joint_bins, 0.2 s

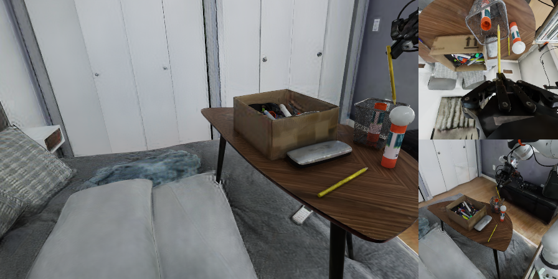R joints -22 -6 -12 -112 40 82 -122, 460 -91 240, 4 73 -68, -100 6 1, 6. Camera 35 478 319, 87 -26 -42, -31 -95 -5

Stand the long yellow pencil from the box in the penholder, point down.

128 132 128 118 129 139 120 1
